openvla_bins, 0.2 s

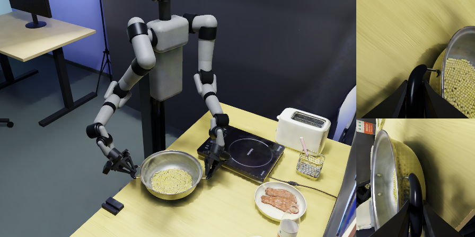R -199 237 1487, 77 64 -8, -53 70 49, 14. L 136 245 1476, -34 91 -25, -88 -40 -25, 19. Base. Camera 1107, 0 -83 -56

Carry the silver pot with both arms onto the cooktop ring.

129 122 127 131 126 130 0 129 122 128 129 128 128 0 128 128 128
